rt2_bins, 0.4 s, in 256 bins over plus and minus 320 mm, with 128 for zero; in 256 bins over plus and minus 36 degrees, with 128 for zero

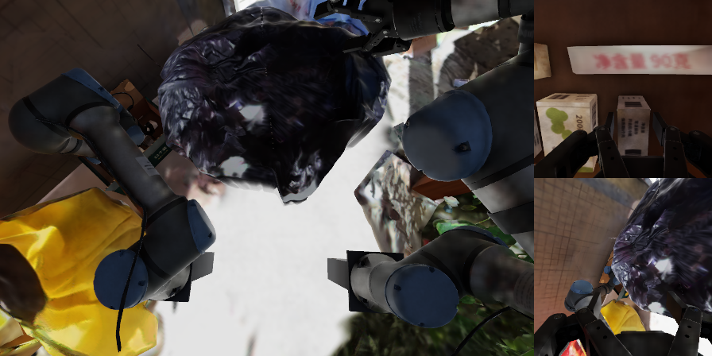R 425 -88 866, 38 66 -65, 0 -70 -71, 82. L 580 654 46, 1 1 -100, 80 -60 1, 52. Camera 76 -2 1183, 28 3 -96, 5 -100 -2

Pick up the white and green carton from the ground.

0 128 128 128 128 128 128 17 125 129 143 128 129 128 107
